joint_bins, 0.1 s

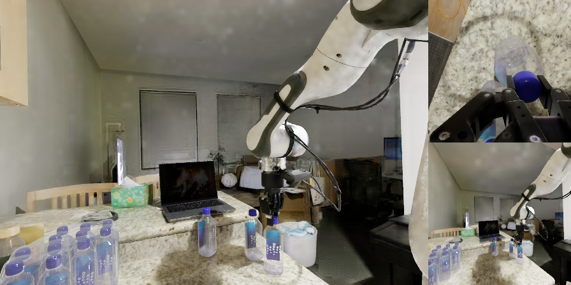R joints -6 -7 -23 -140 -1 134 -29, 415 -223 173, 1 3 -100, -3 100 3, 31. Camera 41 409 439, 71 -70 1, -70 -71 -3

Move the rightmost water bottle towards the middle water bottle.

129 128 127 128 128 128 128 1
